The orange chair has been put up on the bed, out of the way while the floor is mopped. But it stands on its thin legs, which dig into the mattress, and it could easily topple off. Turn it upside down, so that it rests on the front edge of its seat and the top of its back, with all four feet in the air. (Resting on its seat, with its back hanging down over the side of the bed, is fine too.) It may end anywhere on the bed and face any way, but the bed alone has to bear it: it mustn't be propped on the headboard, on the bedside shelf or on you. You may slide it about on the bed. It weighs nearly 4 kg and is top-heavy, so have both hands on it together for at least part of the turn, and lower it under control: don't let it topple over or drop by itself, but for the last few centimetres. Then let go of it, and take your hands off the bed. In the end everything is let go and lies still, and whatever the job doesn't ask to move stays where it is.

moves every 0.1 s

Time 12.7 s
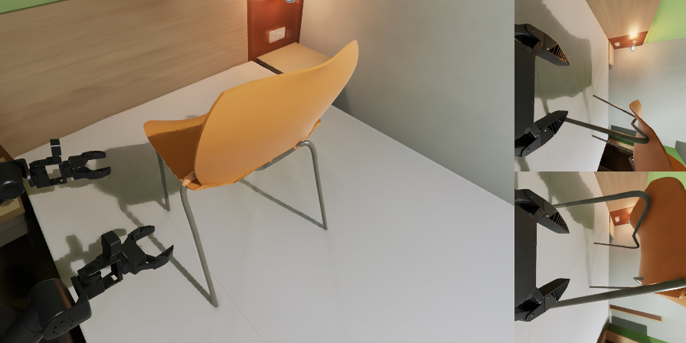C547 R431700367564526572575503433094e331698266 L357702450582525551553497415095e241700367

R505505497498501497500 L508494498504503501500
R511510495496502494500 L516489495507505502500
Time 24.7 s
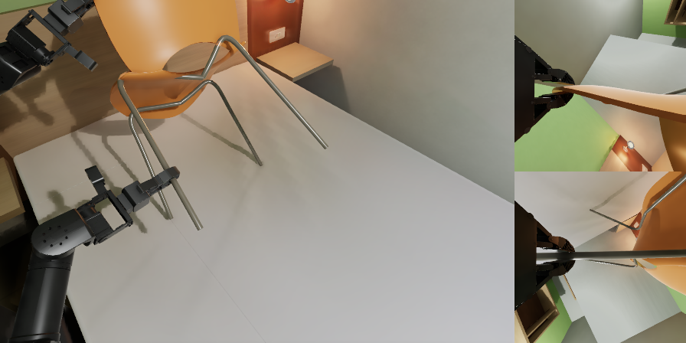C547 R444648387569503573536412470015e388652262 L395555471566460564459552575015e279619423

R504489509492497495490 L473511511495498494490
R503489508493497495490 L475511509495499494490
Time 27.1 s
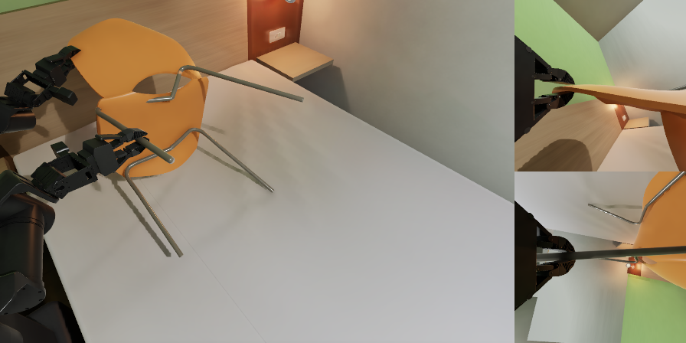C547 R424627401561515578498402520016e394625273 L338615504541482589476592530016e239651426

R494511499495502497490 L492510492501503492490
R495512498494502498490 L493509492501503492490
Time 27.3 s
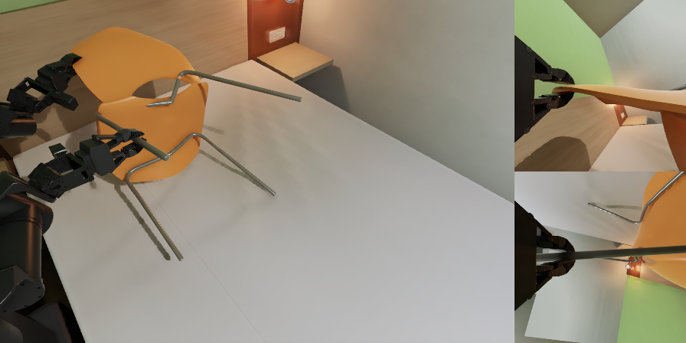C547 R421628401561515577495403523016e394624275 L335623504540484590479594526016e237654425

R494512499494502498490 L493510492502503492490
R494513499494503497490 L493509493502503491490
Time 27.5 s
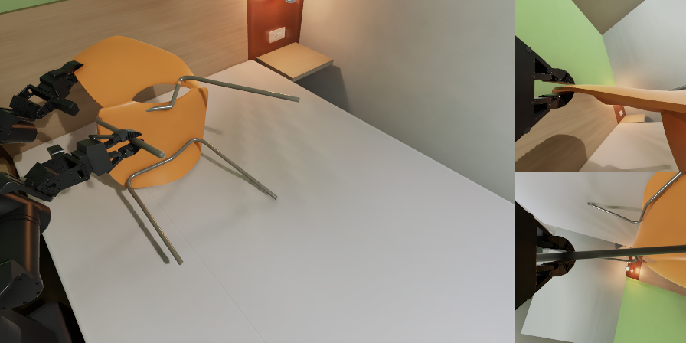C547 R419629401562516576492404527016e394622276 L333629504540485590483595524015e235656424

R493511500494502496490 L490509493501502491490
R491506503494501496490 L487515495499501491490
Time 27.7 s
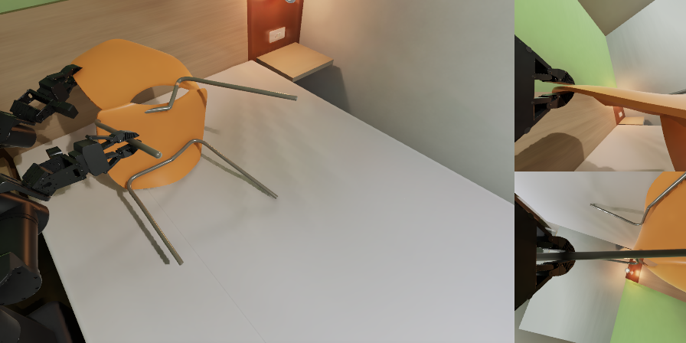C547 R417630402563517576488406531015e394620278 L330632505539483590488597523015e233659422

R488498506494500495490 L483519495498500491490
R487491508494500494490 L479522494497499491490
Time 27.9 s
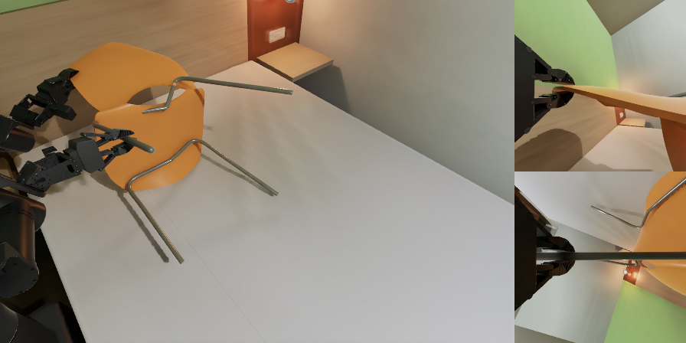C547 R413629404562518576484408535014e393617280 L325636505536483592494598521014e230661420

R487490509495499493490 L477526493497499492490
R487491511497498492490 L477528491497498492490
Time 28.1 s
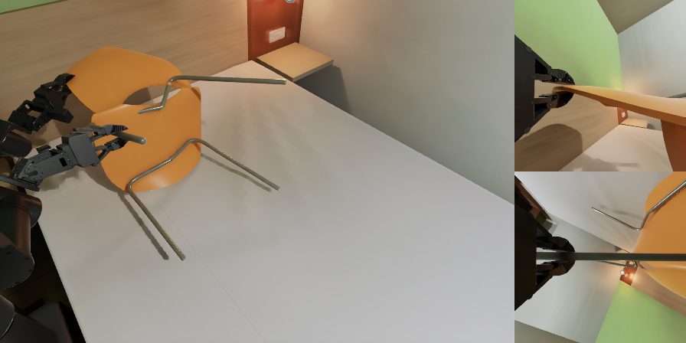C547 R408627406561517577478410538014e392613283 L319642505533483593499598518014e227664418

R489495511498498492490 L478530490497498492490
R489497511499498493490 L479531489498498492490
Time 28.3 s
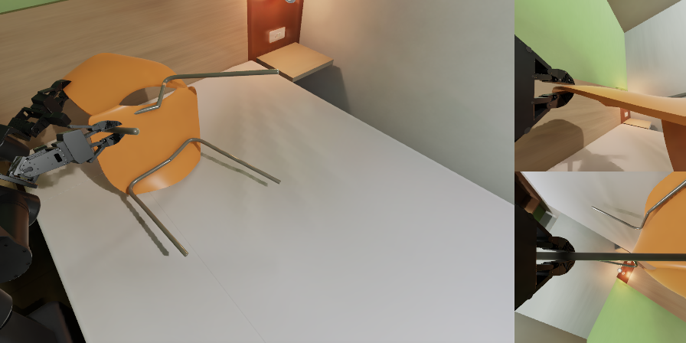C547 R404625409559515579471412538014e392611285 L312648505528483594504599516014e225667415

R494500507499499495490 L486524489499499494490
R499503505499500497490 L492517490500500496490
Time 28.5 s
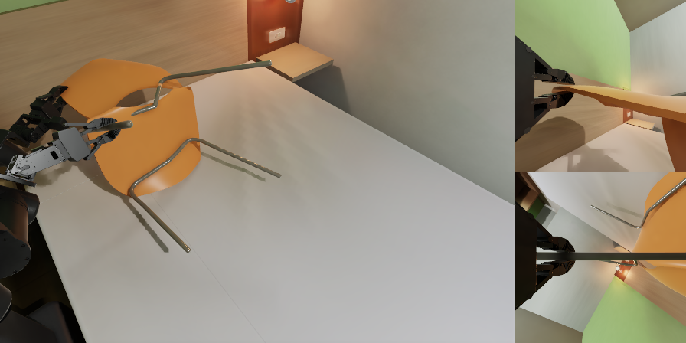C547 R401625411557513581466414538014e391610287 L308653504525483595506599515014e223670412

R505504501e500506503 L501507492500502497490e499512490
R508504498500503501490e501507502 L506501493e501508494
